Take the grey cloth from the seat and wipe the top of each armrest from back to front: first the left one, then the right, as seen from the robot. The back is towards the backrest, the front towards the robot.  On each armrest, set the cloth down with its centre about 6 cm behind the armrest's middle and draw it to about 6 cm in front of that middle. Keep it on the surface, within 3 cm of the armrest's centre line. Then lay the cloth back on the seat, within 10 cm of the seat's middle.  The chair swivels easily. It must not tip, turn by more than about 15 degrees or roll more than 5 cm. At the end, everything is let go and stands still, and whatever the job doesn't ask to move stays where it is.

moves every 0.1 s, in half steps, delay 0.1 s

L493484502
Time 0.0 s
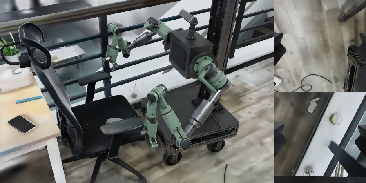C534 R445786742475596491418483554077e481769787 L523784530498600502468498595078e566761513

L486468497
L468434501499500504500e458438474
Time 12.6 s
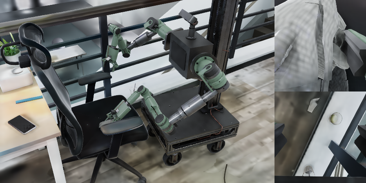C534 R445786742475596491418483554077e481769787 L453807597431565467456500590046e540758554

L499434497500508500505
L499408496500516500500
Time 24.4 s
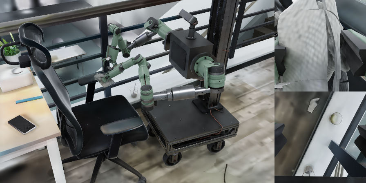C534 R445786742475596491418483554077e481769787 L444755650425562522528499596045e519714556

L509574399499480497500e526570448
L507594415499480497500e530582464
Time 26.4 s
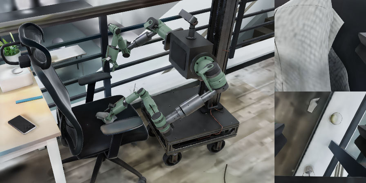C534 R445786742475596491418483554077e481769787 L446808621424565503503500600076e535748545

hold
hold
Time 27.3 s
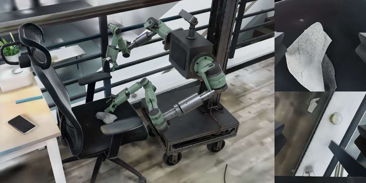C534 R445786742475596491418483554077e481769787 L453784622424565503503500600076e530739544

L523454500e497494501
L511478500e502504501
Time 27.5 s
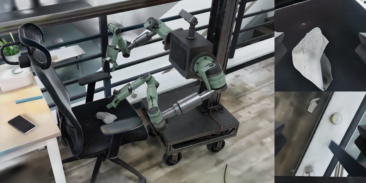C534 R445786742475596491418483554077e481769787 L455779621423564503503500600076e529737543

L502496501
hold
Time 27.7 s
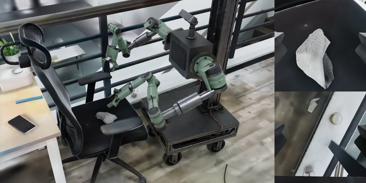C534 R445786742475596491418483554077e481769787 L455777621423564503503500600076e529738543

hold
hold
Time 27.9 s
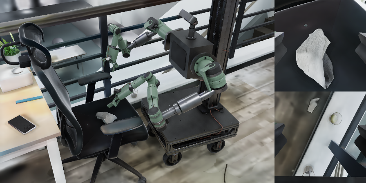C534 R445786742475596491418483554077e481769787 L455777621423564503503500600076e529738543

hold
hold
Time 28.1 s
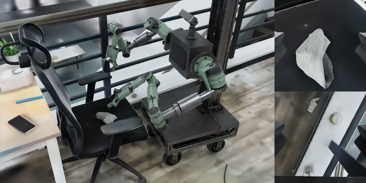C534 R445786742475596491418483554077e481769787 L456777621423564503503500600076e529738543

hold
hold
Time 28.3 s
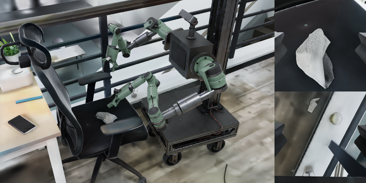C534 R445786742475596491418483554077e481769787 L456777621423564503503500600076e529738543

hold
hold
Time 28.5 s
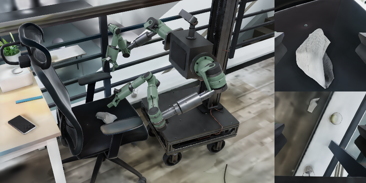C534 R445786742475596491418483554077e481769787 L456777621423564503503500600076e529738543

hold
hold
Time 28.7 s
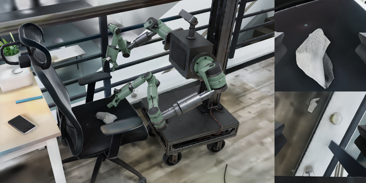C534 R445786742475596491418483554077e481769787 L456777621423564503503500600076e529738543

hold
hold
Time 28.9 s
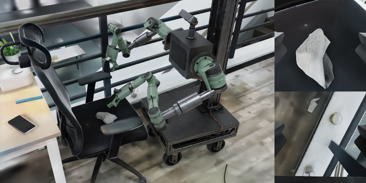C534 R445786742475596491418483554077e481769787 L456777621423564503503500600076e529738543

done
